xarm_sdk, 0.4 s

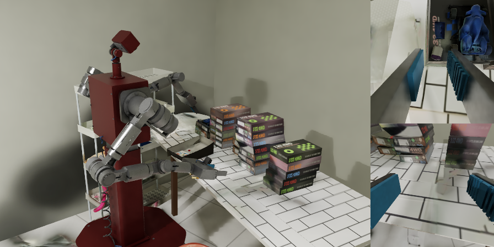R 288 -385 135, 94 1 -35, 1 -100 1, 74. L 673 286 170, 58 -5 -81, -10 -99 -1, 26. Camera -668 -1443 879, 55 76 -34, 81 -59 0
right.set_servo_cartesian([288.4, -384.9, 134.8, 179.0, -69.3, 1.8])
right.set_gripper_position(850)
left.set_servo_cartesian([673.3, 285.8, 170.1, -179.1, -35.8, -6.5])
left.set_gripper_position(303)

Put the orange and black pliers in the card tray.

right.set_servo_cartesian([288.3, -382.8, 133.4, 178.8, -69.3, 2.0])
left.set_servo_cartesian([669.9, 285.4, 173.1, -179.6, -35.8, -6.0])
left.set_gripper_position(296)
